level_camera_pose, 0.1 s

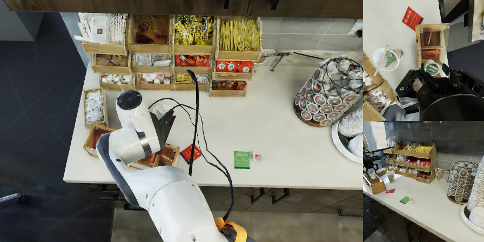R -135 974 384, 0 100 1, -34 1 -94, 64. Camera 1112, 1 89 45, 100 -1 0
R466743346500600501466501406064

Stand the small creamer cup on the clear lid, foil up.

R472731346500600501466501406064
